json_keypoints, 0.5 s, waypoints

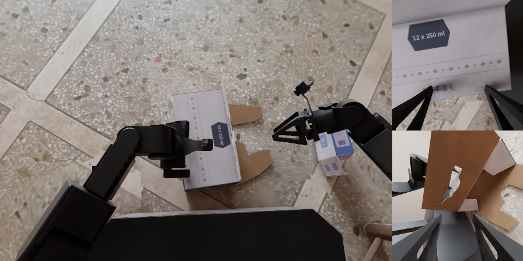R 376 -177 257, -15 88 -45, 42 -36 -83, 60. L 353 59 172, -1 -36 -93, -100 4 -1, 99. Camera 226 64 950, 23 -5 -97, -5 -100 4
{"right": {"points": [394.4, -282.6, 311.4, 359.3, -163.0, 290.1, 392.7, -191.7, 223.6]}, "left": {"points": [353.7, 102.4, 283.4, 293.4, 61.1, 171.2, 412.2, 56.3, 172.1]}}

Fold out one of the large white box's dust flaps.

{"right": {"points": [389.8, -277.6, 263.3, 334.4, -162.5, 247.8, 396.4, -179.2, 180.7]}, "left": {"points": [352.1, 107.5, 278.1, 290.4, 68.1, 165.7, 410.3, 64.1, 165.4]}}
